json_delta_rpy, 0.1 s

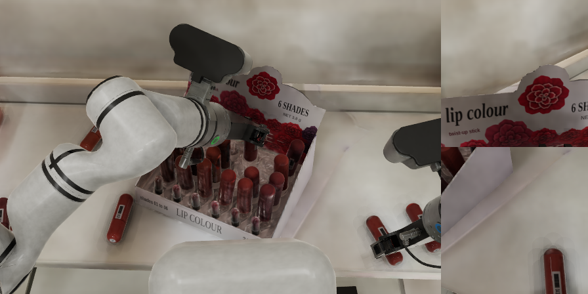R 330 -208 4, 31 16 -94, 36 -93 -4, 41. L 485 -10 69, 61 -39 -69, -54 -84 0, 21. Camera -105 16 722, 64 2 -77, 4 -100 0

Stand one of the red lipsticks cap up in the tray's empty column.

{"right": {"position": {"x": 0.5, "y": 0.7, "z": -2.2}, "grip": 0.67}, "left": {"position": {"x": 0.1, "y": -0.1, "z": -3.2}, "grip": 0.24}}
